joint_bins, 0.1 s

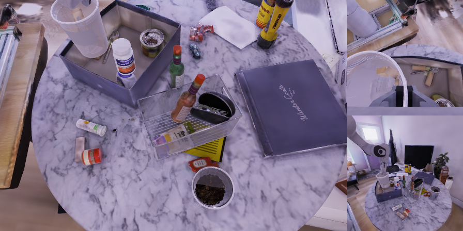R joints 15 0 -1 -135 7 117 -99, 412 120 279, -33 3 -94, 42 90 -12, 3. Camera 593 -433 670, 3 45 -89, 100 -7 0

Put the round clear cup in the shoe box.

130 136 130 132 124 130 120 0
